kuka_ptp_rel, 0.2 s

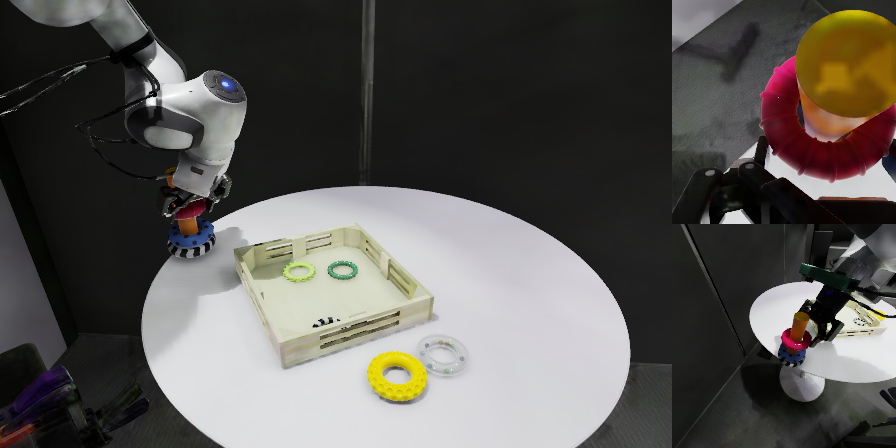R joints 21 28 5 -118 57 144 69, 528 336 101, -4 55 -84, 100 1 -4, 83. Camera 183 -484 522, 60 64 -47, 73 -68 0

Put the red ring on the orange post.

PTP_REL {A1 0.07, A2 1.05, A3 0.22, A4 0.34, A5 0.41, A6 0.92, A7 -0.66}
GRIP(61.7)
